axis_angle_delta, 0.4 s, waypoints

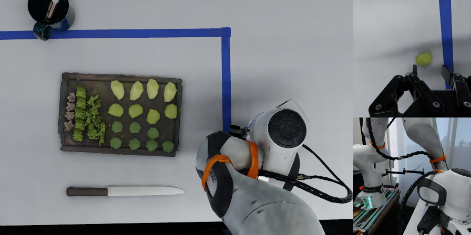R 443 -228 53, -2 1 -100, 32 95 0, 53. Camera 450 -32 1117, 7 -1 -100, -15 -99 0

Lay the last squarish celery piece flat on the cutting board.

position: -0.9 -0.5 0.6; rotation: -0.27 -0.73 0.63 1.6
